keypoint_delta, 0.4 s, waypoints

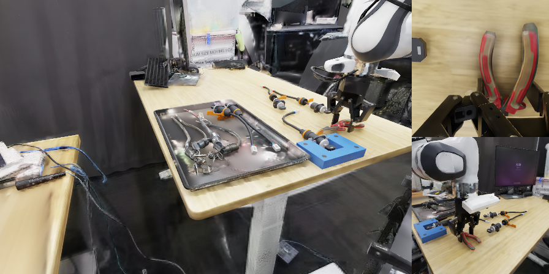R 428 333 662, 0 100 0, 43 0 -90, 54. Camera 346, -1 48 88, 100 3 0

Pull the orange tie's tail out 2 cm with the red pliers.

R528500512517500464484500537
